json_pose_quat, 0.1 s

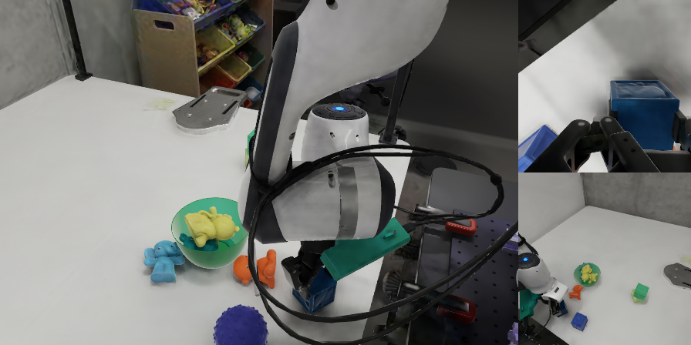R 351 31 39, 0 1 -100, 60 80 1, 48. Camera 259 519 640, 31 -75 -59, -93 -38 0
{"arm": {"position": [0.351, 0.031, 0.039], "rotation": [0.002, -0.316, -0.949, -0.003], "gripper": 0.048}}

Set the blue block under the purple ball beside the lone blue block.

{"arm": {"position": [0.352, 0.030, 0.039], "rotation": [0.000, -0.314, -0.949, -0.004], "gripper": 0.043}}
